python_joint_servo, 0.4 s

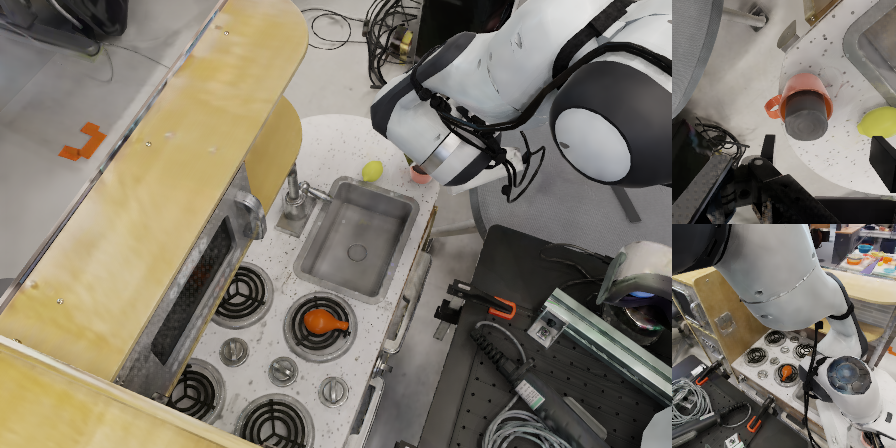R joints -22 50 -7 -109 79 184 -60, 496 -388 120, 26 -26 -93, 69 73 -1, 71. Camera 377 313 1044, 21 -45 -87, -91 -42 0
arm.servo_j([-0.376, 0.880, -0.117, -1.905, 1.372, 3.203, -1.055])
arm.gripper.move(0.071)

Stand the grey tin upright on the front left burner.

arm.servo_j([-0.329, 0.900, -0.190, -1.894, 1.315, 3.140, -0.955])
arm.gripper.move(0.072)
